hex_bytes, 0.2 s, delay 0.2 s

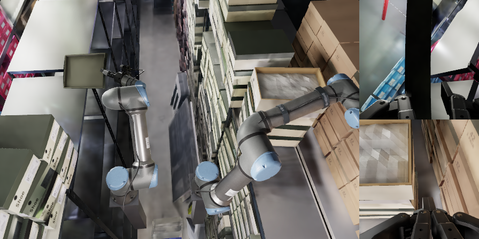R 765 921 727, 4 77 64, 100 0 -6, 1. L -506 1230 1246, -86 1 51, 34 75 56, 37. Camera 1449, 0 82 57, 100 0 0

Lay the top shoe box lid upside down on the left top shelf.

800800800800800800FEE6609CBA3B85E735ACAFEB
